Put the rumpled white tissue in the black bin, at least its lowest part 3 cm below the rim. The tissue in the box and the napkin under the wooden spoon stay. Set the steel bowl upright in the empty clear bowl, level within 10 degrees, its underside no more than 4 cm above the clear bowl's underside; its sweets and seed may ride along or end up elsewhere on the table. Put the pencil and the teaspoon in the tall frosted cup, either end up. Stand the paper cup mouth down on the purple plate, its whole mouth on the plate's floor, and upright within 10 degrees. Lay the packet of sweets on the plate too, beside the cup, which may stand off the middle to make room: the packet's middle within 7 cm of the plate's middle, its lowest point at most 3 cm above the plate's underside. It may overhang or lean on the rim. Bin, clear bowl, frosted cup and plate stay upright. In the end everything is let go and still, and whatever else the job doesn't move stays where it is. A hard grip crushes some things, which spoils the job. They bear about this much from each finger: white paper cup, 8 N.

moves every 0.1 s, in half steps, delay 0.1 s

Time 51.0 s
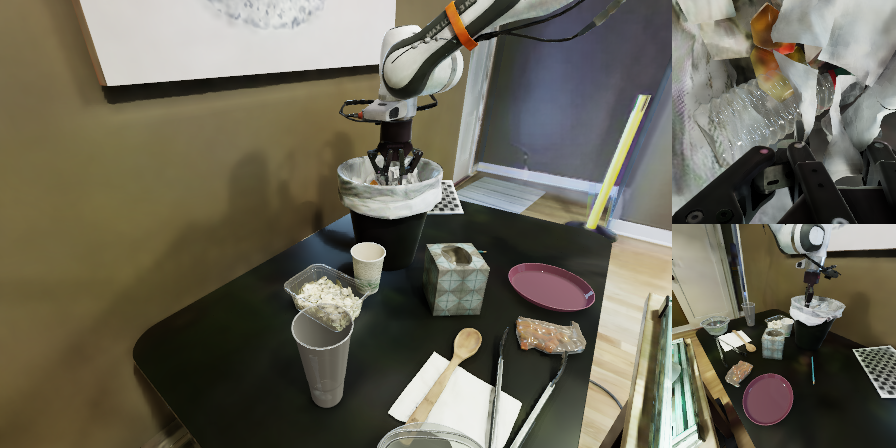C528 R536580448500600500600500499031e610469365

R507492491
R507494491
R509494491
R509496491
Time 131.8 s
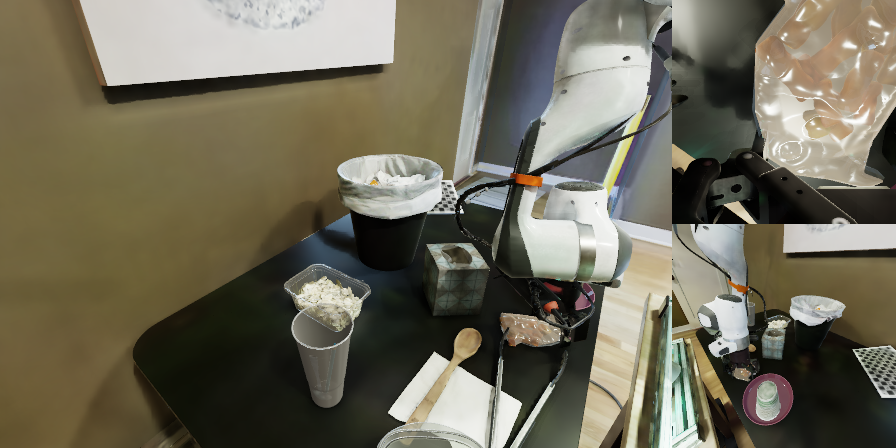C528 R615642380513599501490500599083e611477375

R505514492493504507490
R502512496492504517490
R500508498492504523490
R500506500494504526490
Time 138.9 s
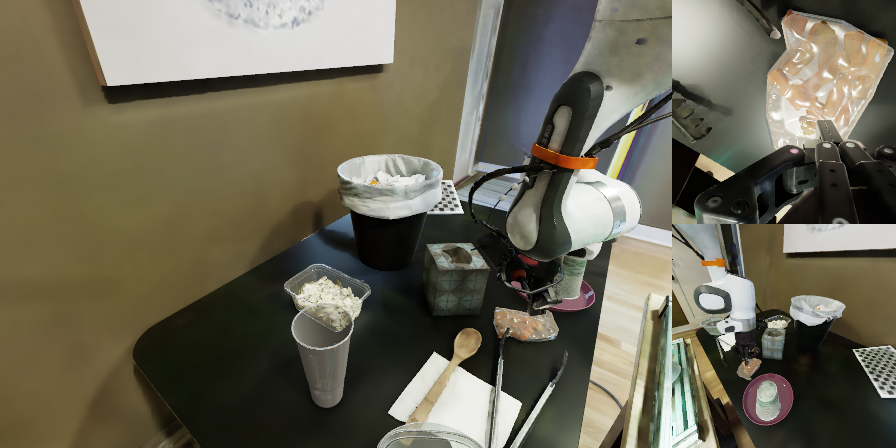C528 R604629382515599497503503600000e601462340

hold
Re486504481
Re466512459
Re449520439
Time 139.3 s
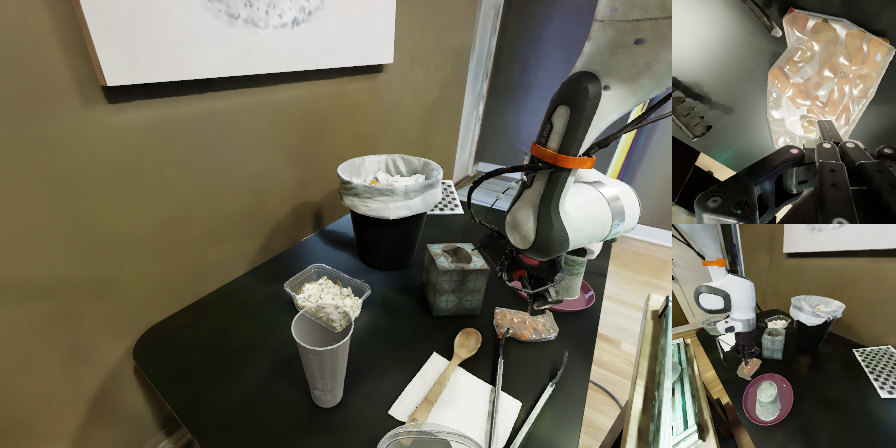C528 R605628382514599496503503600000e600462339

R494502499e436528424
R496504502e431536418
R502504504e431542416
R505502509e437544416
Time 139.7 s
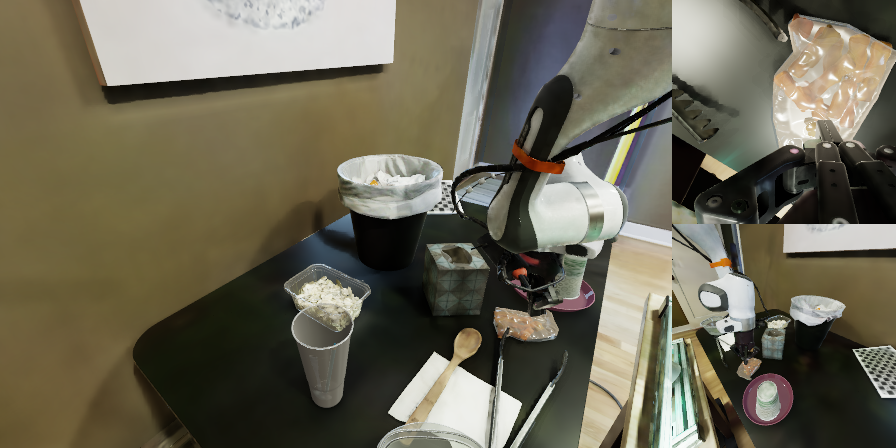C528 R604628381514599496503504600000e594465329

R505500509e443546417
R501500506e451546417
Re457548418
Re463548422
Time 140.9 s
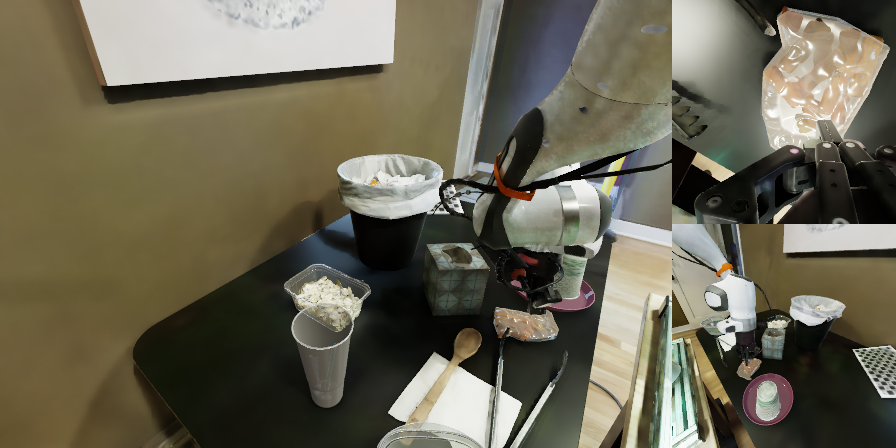C528 R605628383515599497503502600000e581477309

R497500494
R497498494
R499498494
R500500496
R502500496
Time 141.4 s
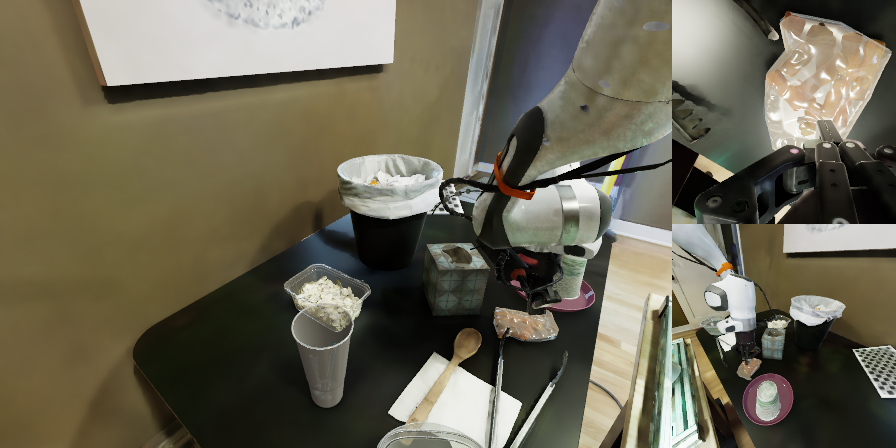C528 R604628382514599497503503600000e581477309

R504500498
R504500498
hold
hold
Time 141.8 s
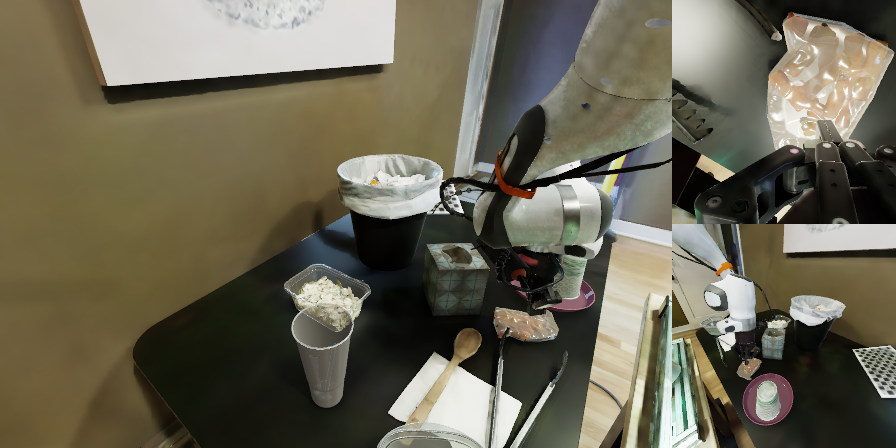C528 R604628381514599496503503600000e581476309

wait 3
R504514500501502508500
R508528499501502516500
R510538499500502518500
R510540505501502516500
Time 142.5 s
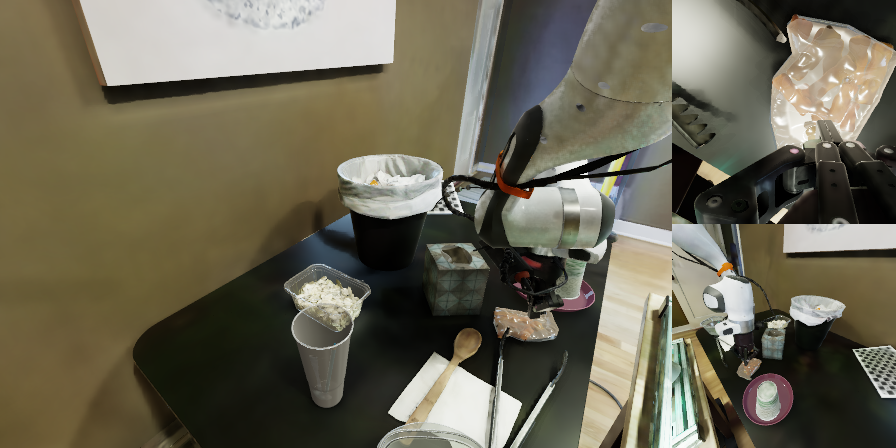C528 R604630380510599497504503600000e581477310

R507536511501502510500
R501534512
R497530514
R497526514
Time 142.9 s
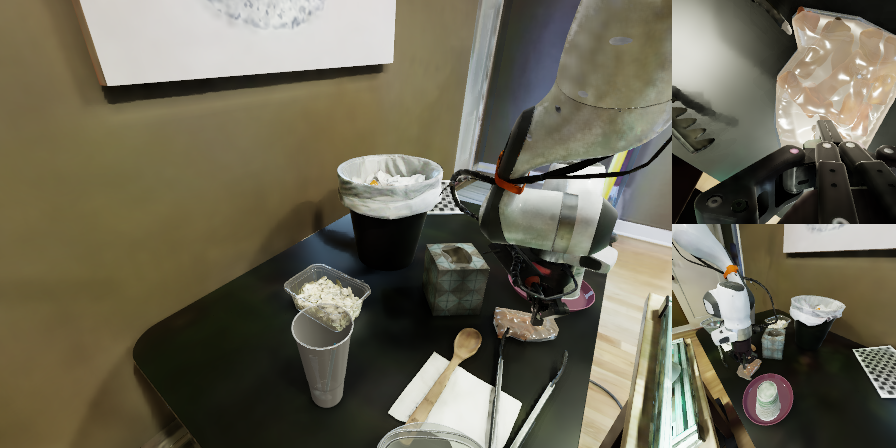C528 R605634379503600497505503600000e579478316

R499524514
R501522514
R501522514
R501522512
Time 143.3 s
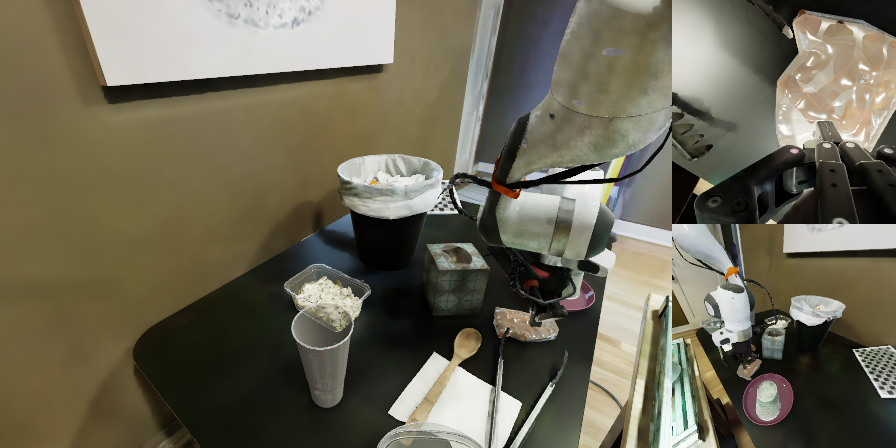C528 R605635379504600497505503600000e578479316

R501524512
R501524512
R501524512
R503526512
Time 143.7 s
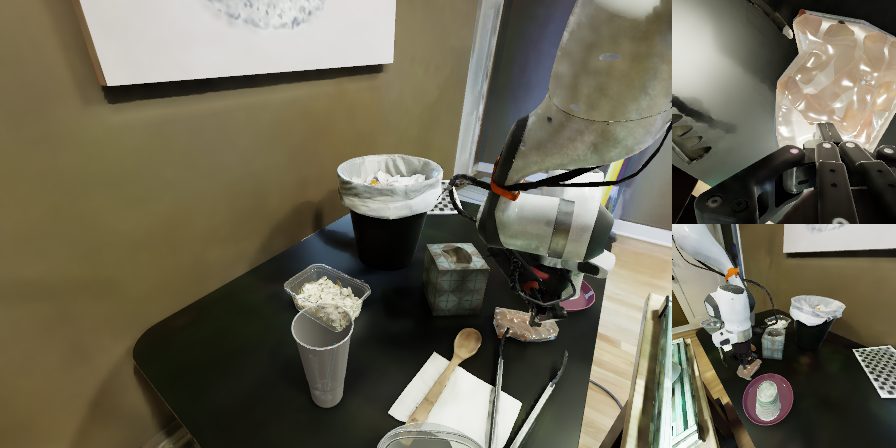C528 R605636379503600498505502600000e577480316

R503524512
R503524512
R501512512
R501502514
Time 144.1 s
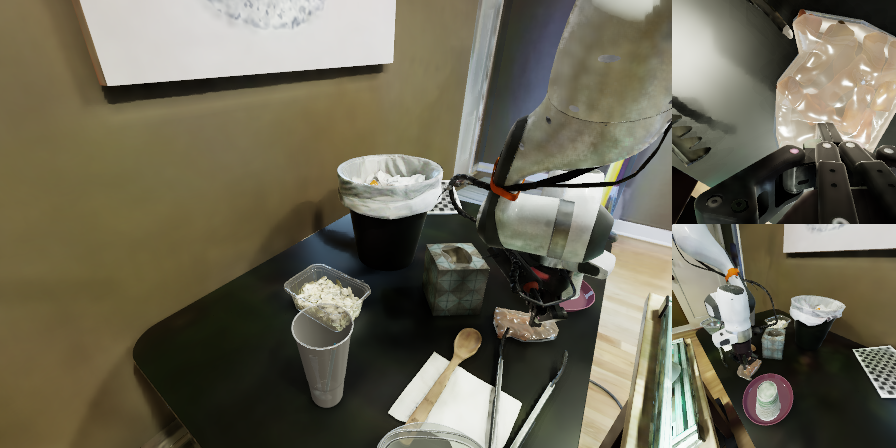C528 R605636379503600498505502600000e578480316

R501488514
R501474514
R513476511499500494500
R526482506497500488500
R538490501497502484500
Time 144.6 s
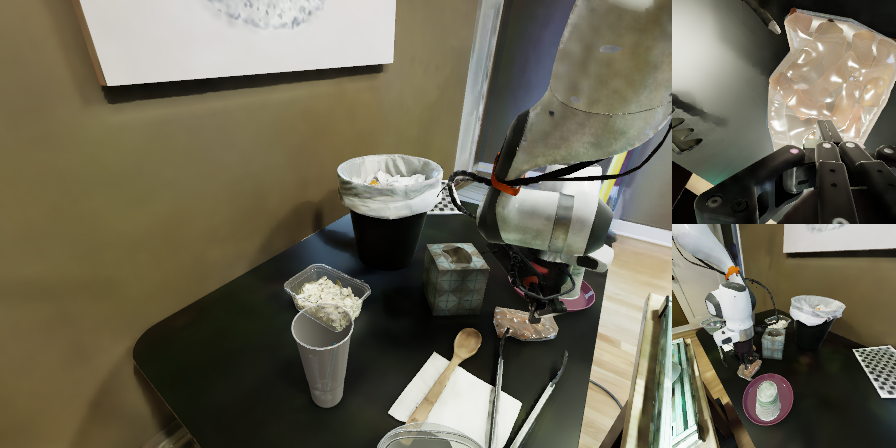C528 R606634382505600497503502600000e578479316

R544494502498502480500
R534496503499502484540
R524498504501502488540
R515498507503502492540
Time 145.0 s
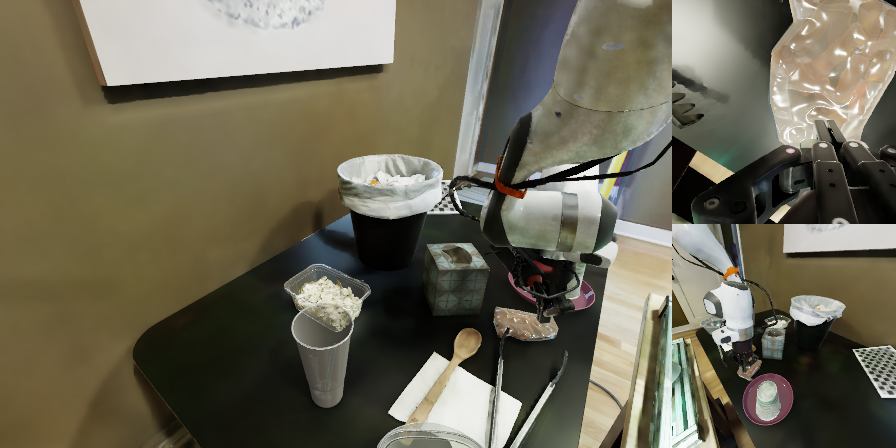C528 R610633381510599496504504600009e579478316

R513500507503500492540
R511500507501500494540
R511500507501502494540
R509500507501502494540
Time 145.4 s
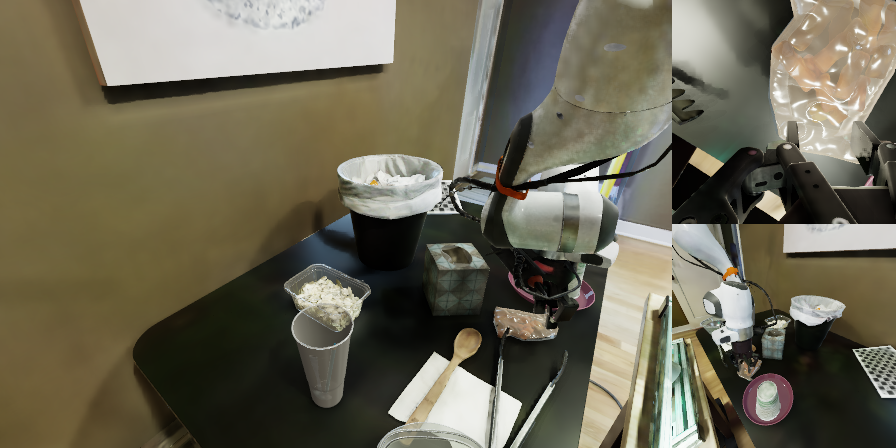C528 R611633381512599496504503600053e578479315

R508502505500500496535
R502502502500500498526
R500502502500500500516
R496502500500500500506
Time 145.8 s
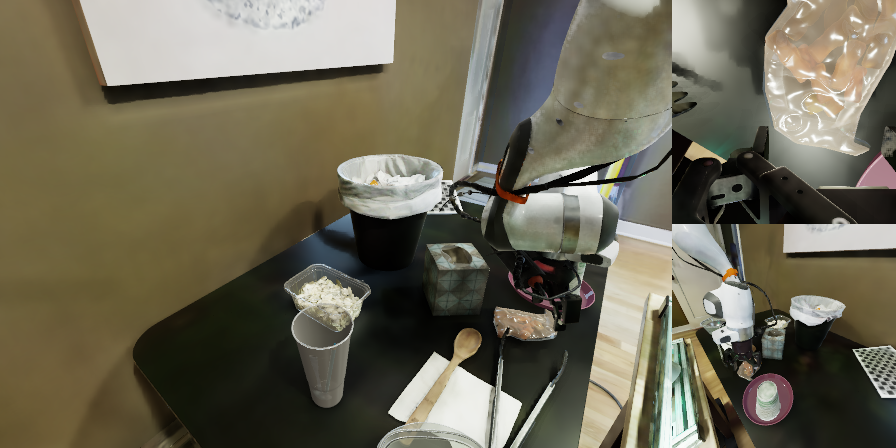C528 R612633382514599497504502600086e578480315

R494502499
R494502499
R494502499
R496502500
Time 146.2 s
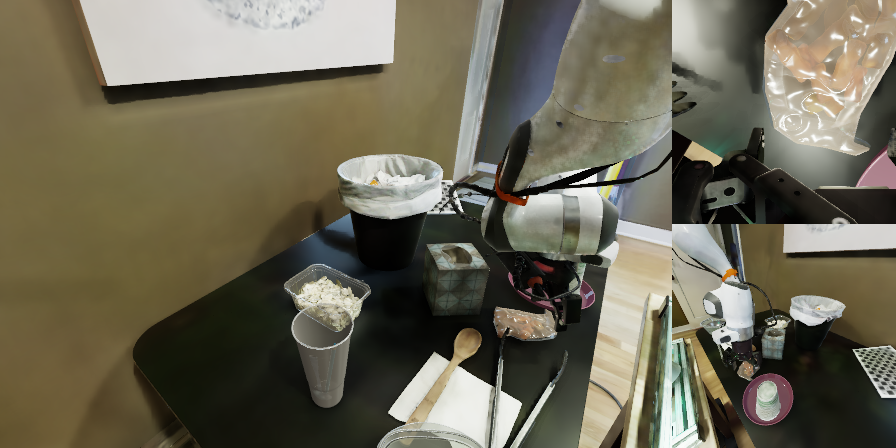C528 R612633382515599497504502600088e577480314

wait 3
R500510500
R500520498
R500528498
R504534500
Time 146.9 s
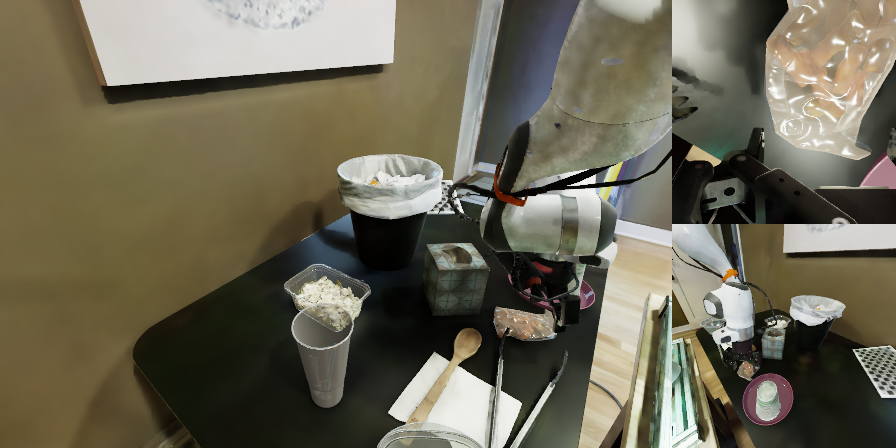C528 R612634381514599497504503600088e577481314

R508534503
R509532507
R509526507
R509522507
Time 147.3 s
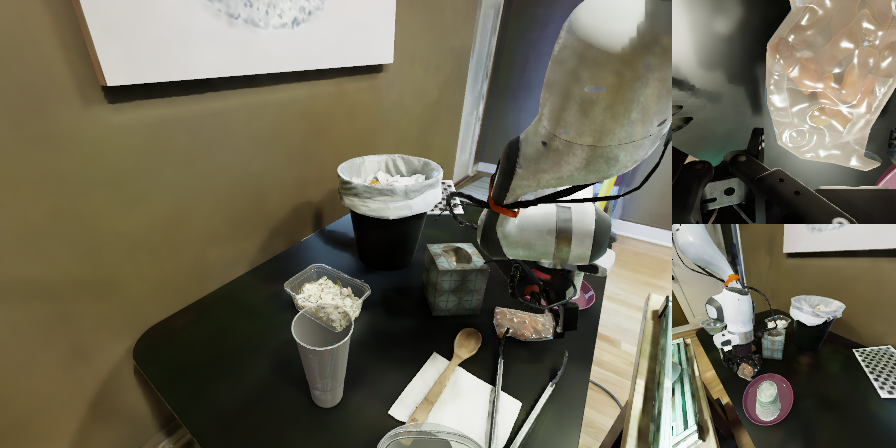C528 R612637381515599497505502600088e574485314

R506516505
R504510502
R502508500
R500506500
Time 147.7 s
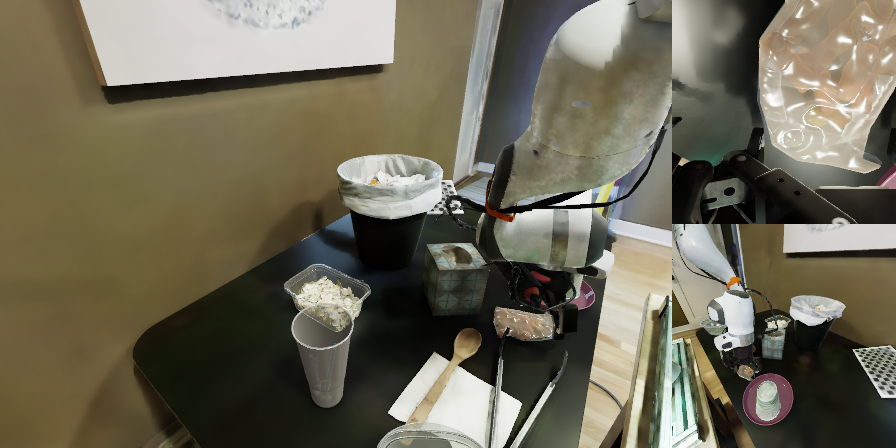C528 R613639382515599497505502600088e572487315

R500506498
R500506498
R502506500
hold
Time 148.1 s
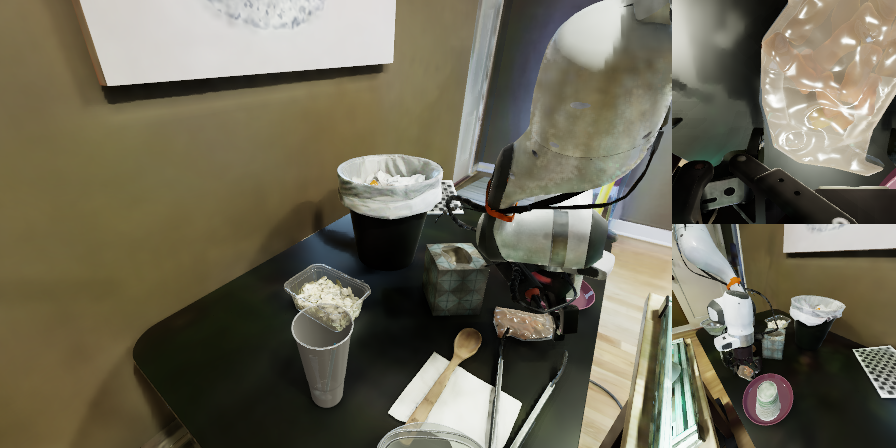C528 R613639382515599497504503600088e572488315

hold
hold
hold
hold
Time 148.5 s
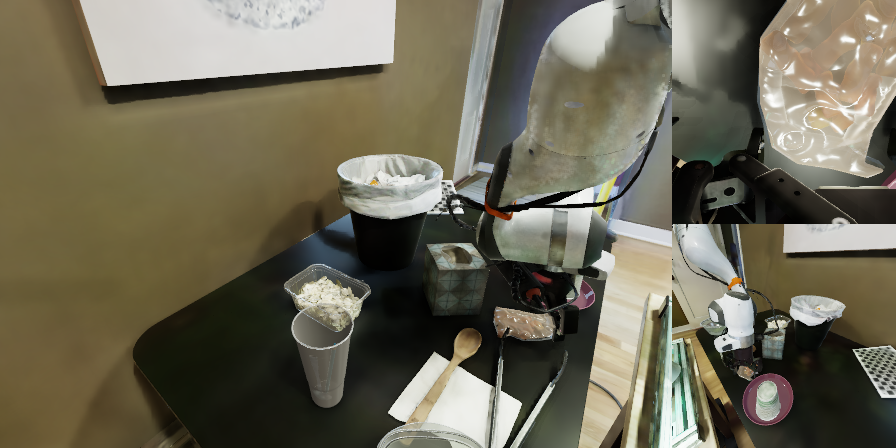C528 R613640382514599496504503600088e572488317

hold
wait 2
R498496504
R495498506
R496500504
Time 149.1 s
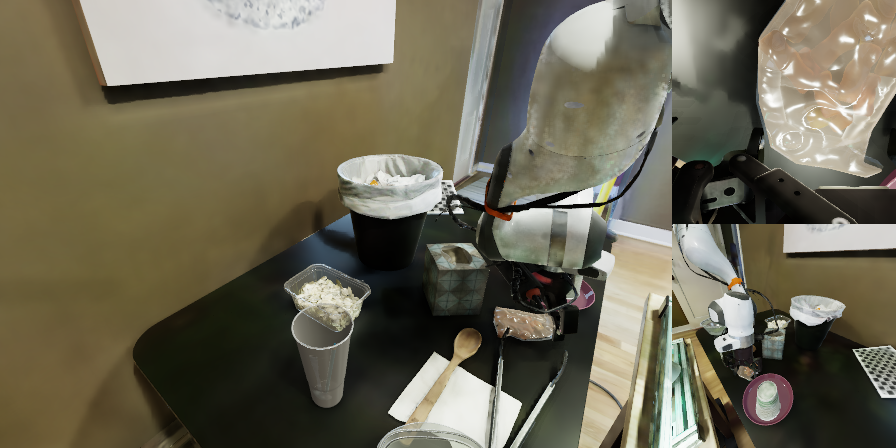C528 R613640382514599497504503600088e572488317

R498502504
R500504502
R502504502
R502506500
R502508502
R502508502
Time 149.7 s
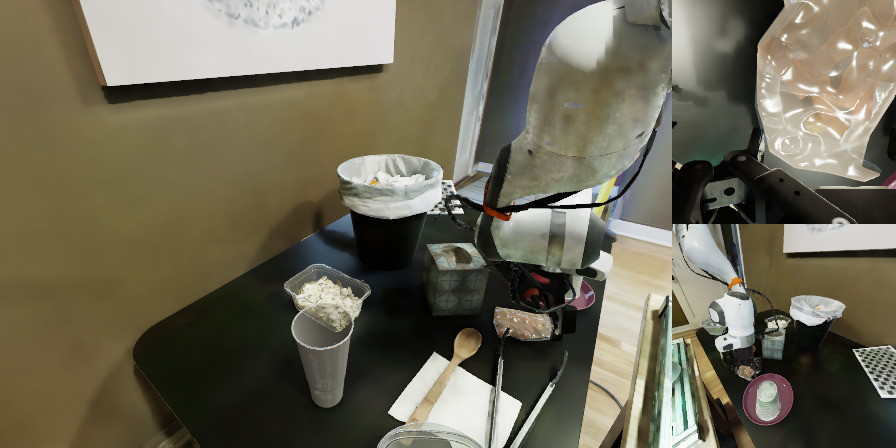C528 R613640382514599497504502600088e572488317

R504508502
R504510502
R504510502
R504510502
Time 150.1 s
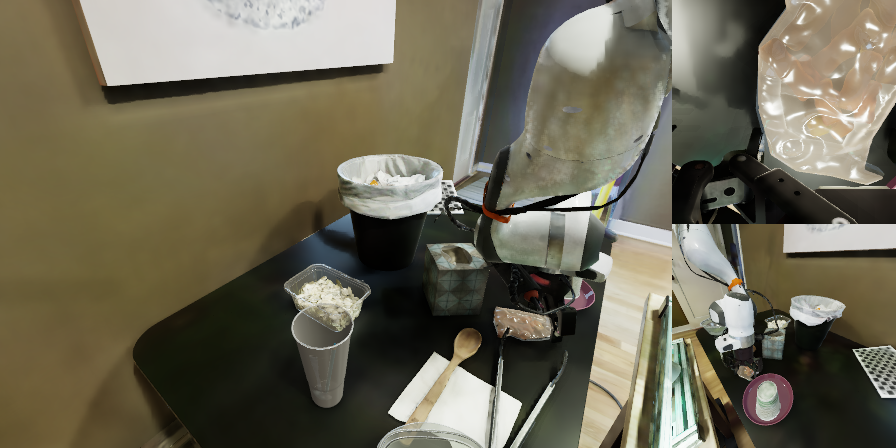C528 R612641382514599497504502600088e572489317

R504510502
R504510502
R504510502
R504510502
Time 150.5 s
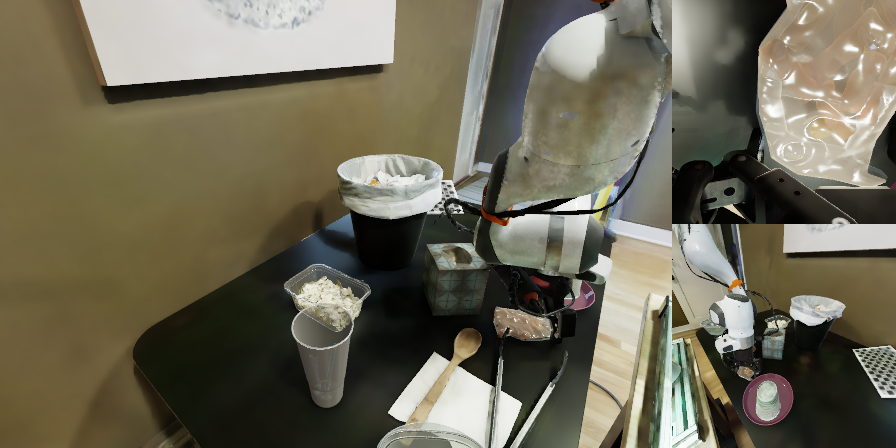C528 R613642382514599497504502600088e571490317

R504510502
R502508502
R502508500
R502508500
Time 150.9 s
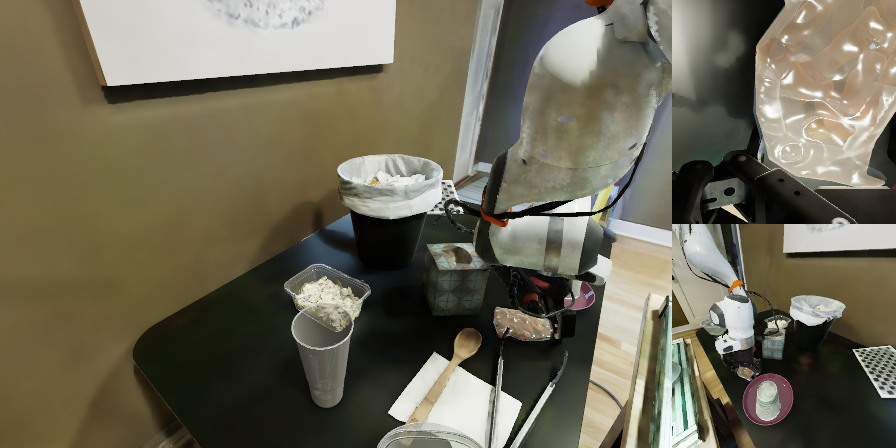C528 R613642382514599498504502600089e571490317

R502508500
R502508500
R502508500
R502508500
R502508500
R502508500
R502508500
R502508500
R502508500
R502508500
R502508500
R502508500
R504500498
R504492496
R504486496
R504482496
R502480502
R501476506
R502480504
R498486500
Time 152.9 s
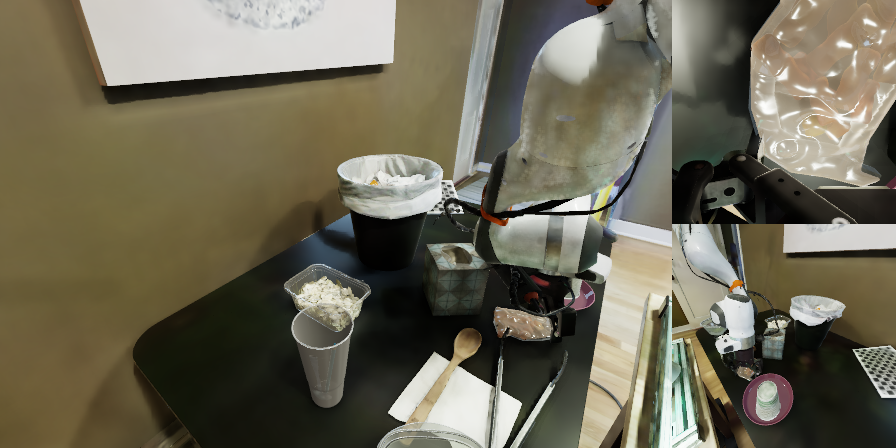C528 R613642383514599498503502600089e571490317

R496490496
R496492496
R496494496
R496496496
R496498496
R496500496
R498500496
R498502496
R500504496
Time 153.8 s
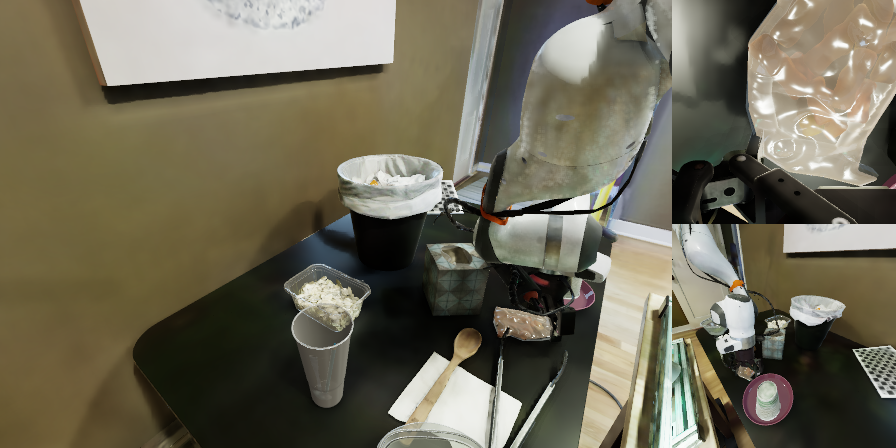C528 R613642383514599498503502600089e571490317

R500504496
R500506496
R500506498
R500506498
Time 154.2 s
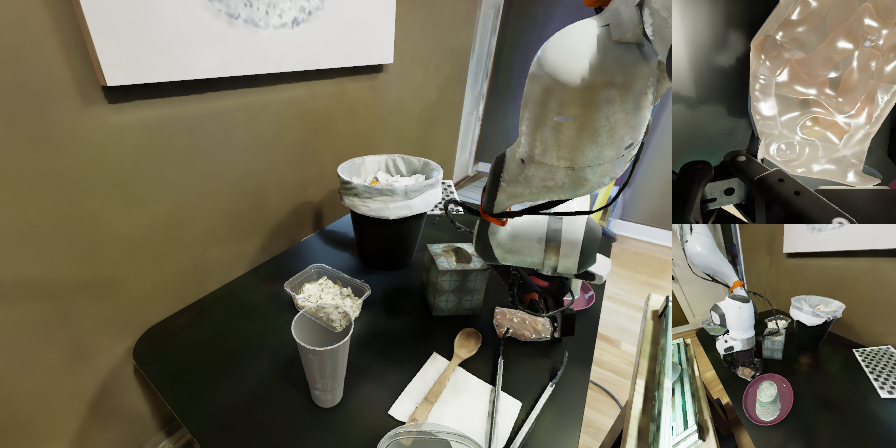C528 R613642383514599498504502600089e571490318

R500508498
R500508498
R500508498
R500508498
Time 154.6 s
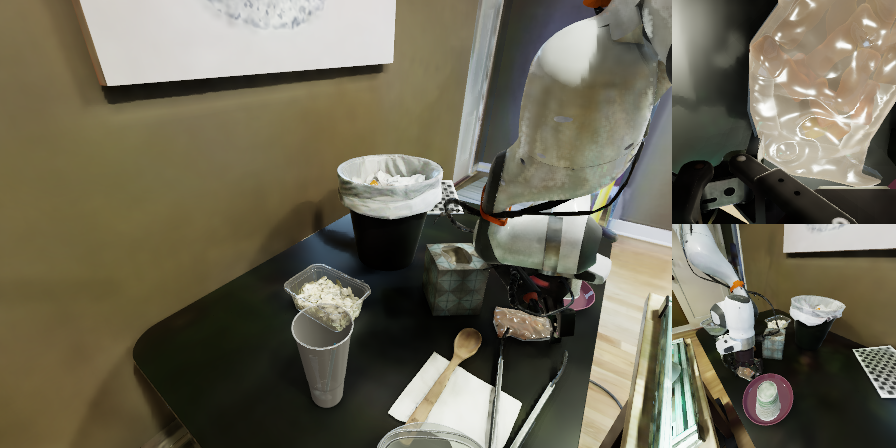C528 R613642383514599498504502600089e571490318

R500508498
R500508496
R500508498
R500508496
R500508496
R500508496
R500508496
R500508496
R500508496
R500508496
R500508496
R500508496
R502500496
R504492496
R504488496
R504482496
R502480496
R498476498
R498480496
R497484494
R497488492
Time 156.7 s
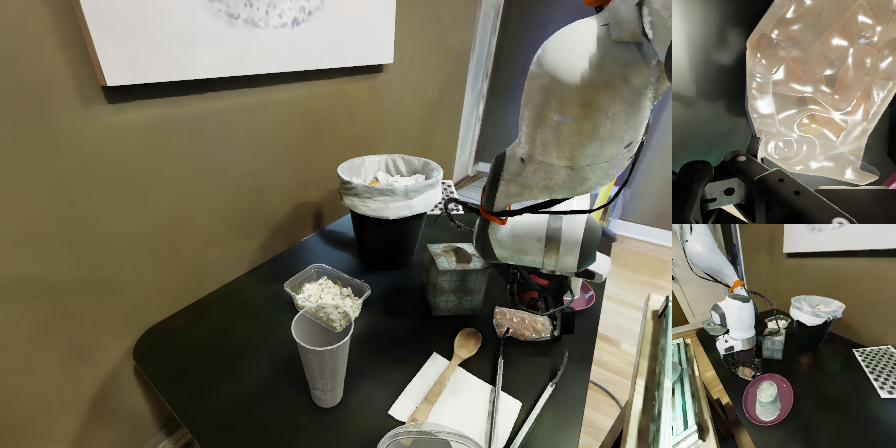C528 R613642384514599498503502600089e571490318

R497490492
R497492492
R497492492
R497494492
R497496492
R497498492
R497500492
R497502492
R499502492
R499504494
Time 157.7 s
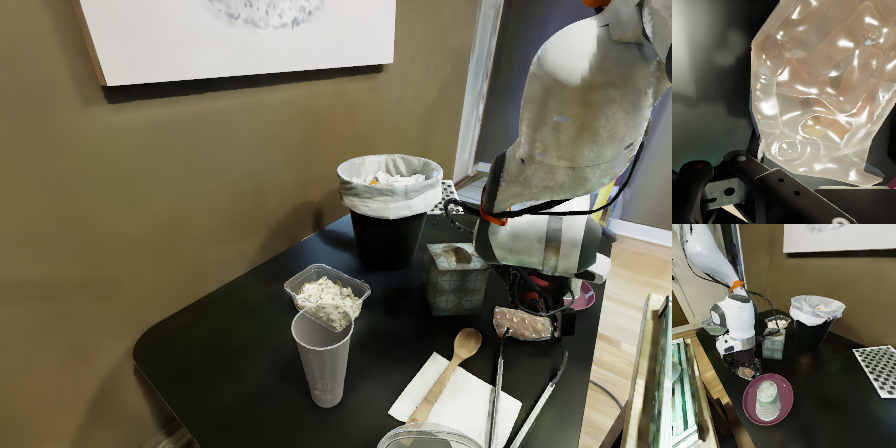C528 R613642383515599498503502600089e571490318

R498504496
R501506494
R501508494
R501508494
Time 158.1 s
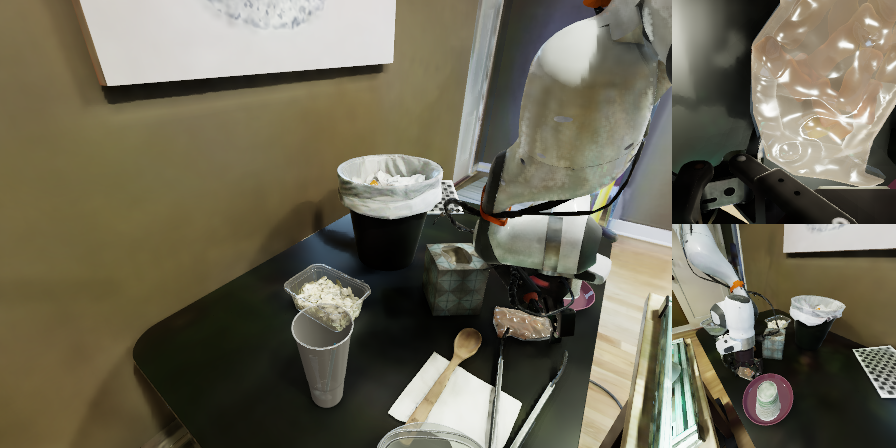C528 R613642383514599498504502600089e571490318

R501508494
R501508494
R501508494
R501508494
R501508494
R501508494
R501508494
R501508494
R501508494
R501508494
R501508494
R501508494
R501508494
R501508494
R501510494
R501512494
R501514494
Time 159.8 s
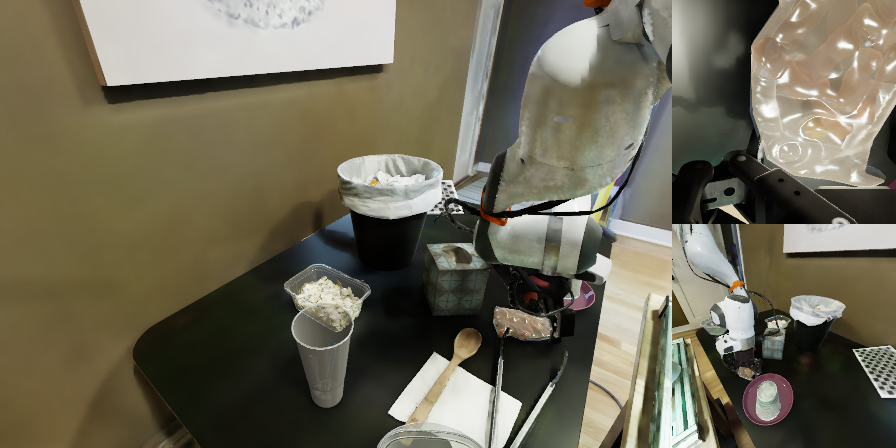C528 R613642383514599498504501600089e571490318

R501516492
R501516492496498500484
R501514492496498500484
R500500500500500500487
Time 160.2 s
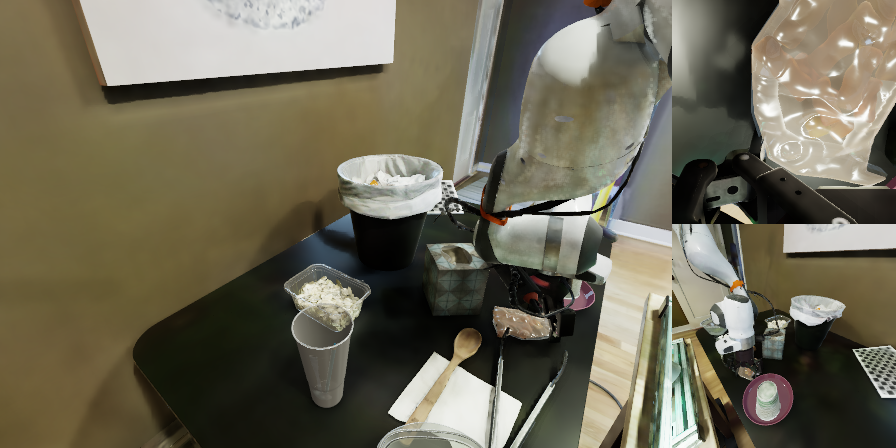C528 R613642383514599499504501600084e571490318

R500500500500500500490
R500500500500500500490
R500500500500500500490
R500500500501500510490
R498502500500500518490
R498502500500500524490
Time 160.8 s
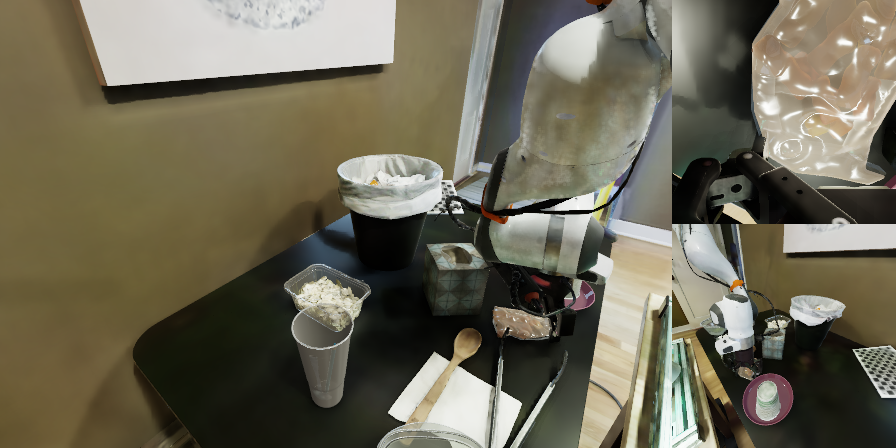C528 R613642383512599500504500600083e571490318

R498504500498502524490
R498504500498502528490
R496502500497502530490
R496500500497500534490
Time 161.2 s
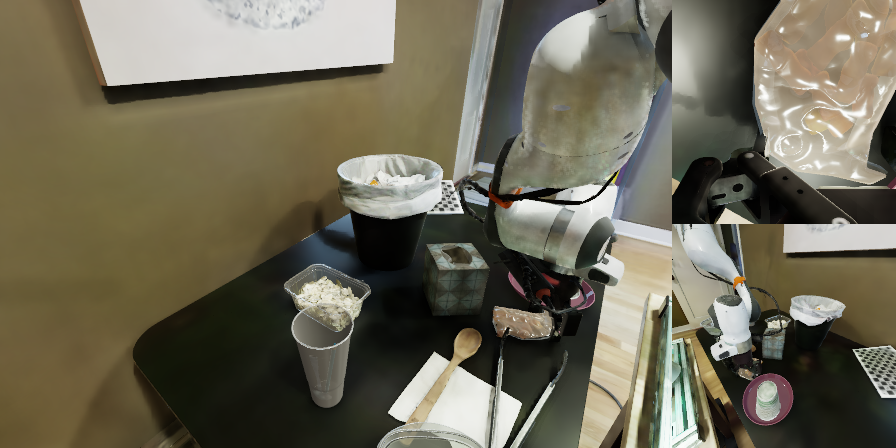C528 R613642383499600501504499600081e572488322

R496500498499500536490
R496500498499500536490
R496500498499502534490
R496490498498502524490
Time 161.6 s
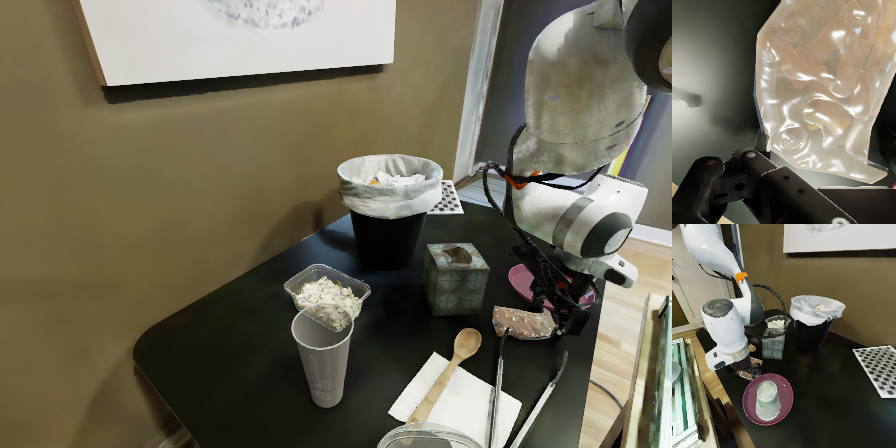C528 R612641384484599501503500600080e573487327

R496480498499502516490
R497470494497500508490
R495462490
R493460485e539444493
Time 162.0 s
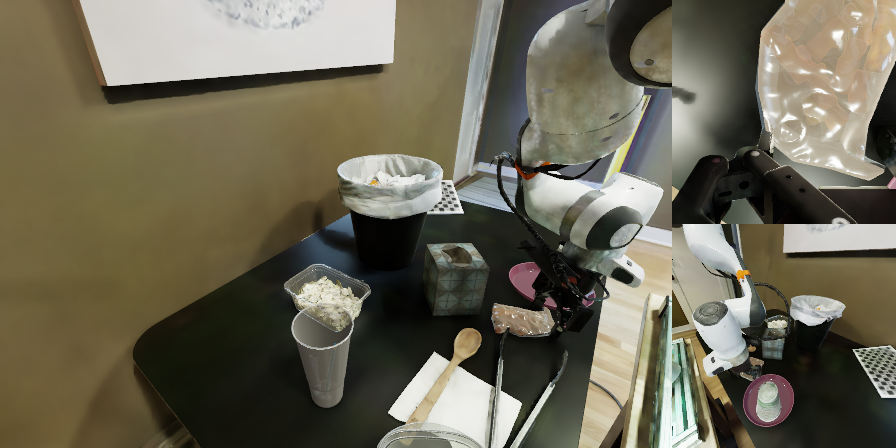C528 R613640386478597502504499600071e574486331

R492460481e543440492
R492466479
R494472477
R494476477
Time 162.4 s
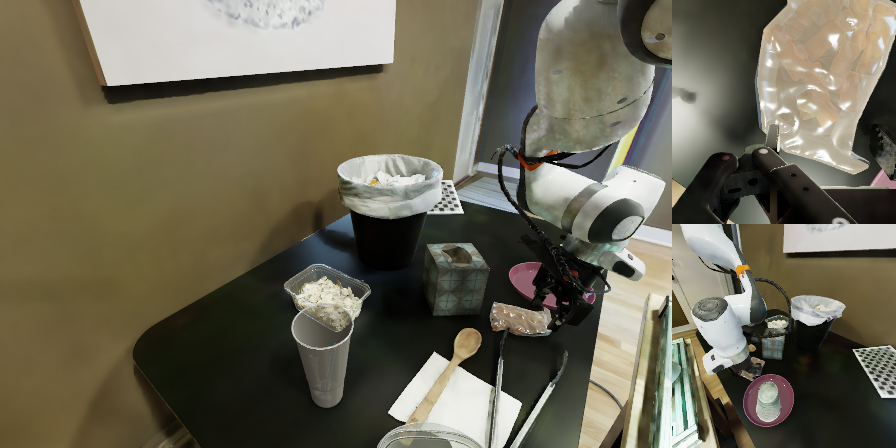C528 R612637386477597502504499600068e576483331

R498480478
R498482480
R500482480
R497484484
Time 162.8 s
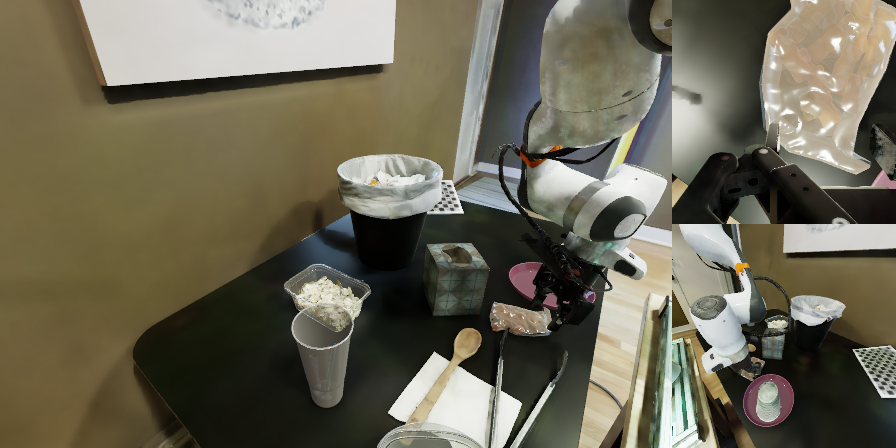C528 R612636385476597501503500600068e578480331

R497490488
R497494494
hold
hold
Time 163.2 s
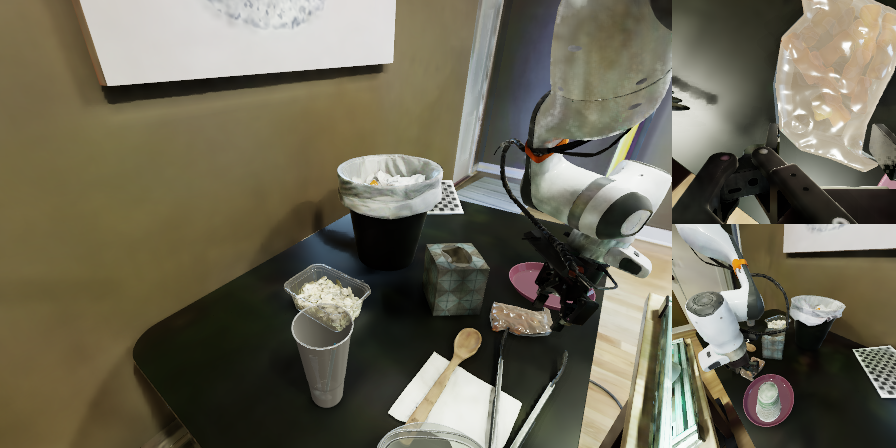C528 R612634383476597500503501600068e579478330

R502502502
R502504502
R502504502
R502504502
R502504502
R502504502
R502504502
R502504502
R502492502
R502480502
R485478507498506482460
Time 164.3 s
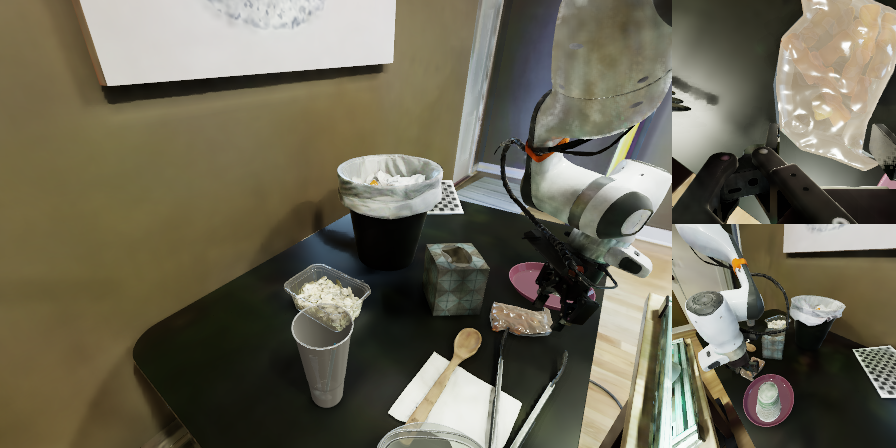C528 R612634383476597500504501600068e580478329

R469482509495510463460
R451486510496512455460
R439492511496510455460
R455496504499508470460
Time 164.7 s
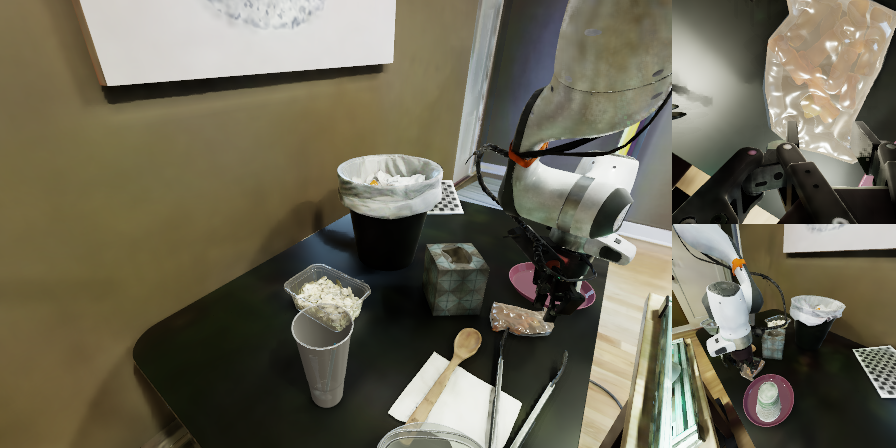C528 R610632385494600498509503600038e580476323

R478500504499506484468
R500510504501504494478
R509520507498504498488
R507528507
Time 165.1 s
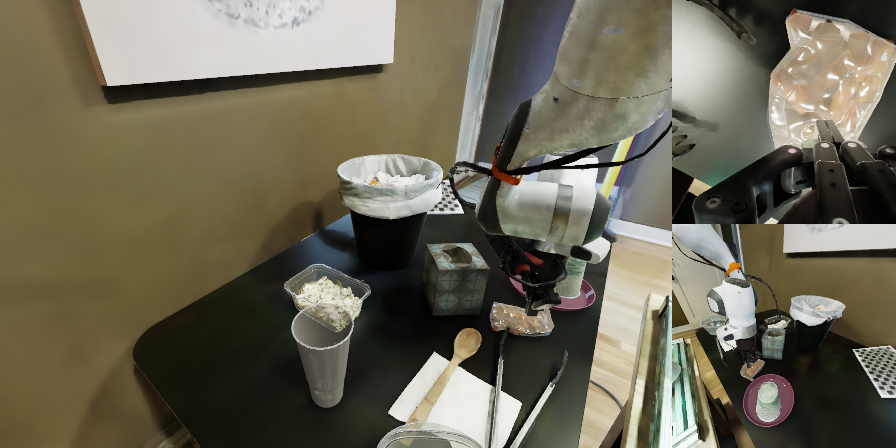C528 R605632385504600498511502599000e579477318

R503534506
R499532506
R497530506
R496526504
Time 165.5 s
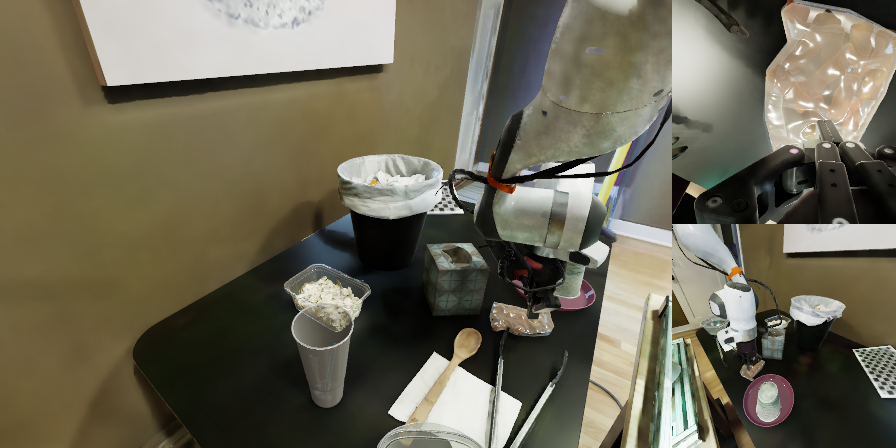C528 R606635385506600498513502599000e577480318

R496522504
R496520504
R496518502497498506500
R496520502497498506500
